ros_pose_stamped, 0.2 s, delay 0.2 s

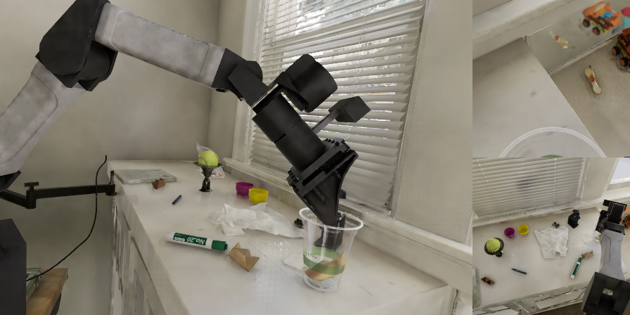R 389 -439 104, 49 -55 -68, -75 -66 0, 27. Camera -34 -647 248, 71 69 -14, 71 -70 10
pose: {position: {x: 0.3892, y: -0.4392, z: 0.1042}, orientation: {x: 0.835, y: -0.375, z: 0.367, w: 0.166}}
gripper: {position: 0.0266}

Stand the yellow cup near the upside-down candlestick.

pose: {position: {x: 0.4062, y: -0.3920, z: 0.1677}, orientation: {x: 0.839, y: -0.287, z: 0.436, w: 0.154}}
gripper: {position: 0.0351}
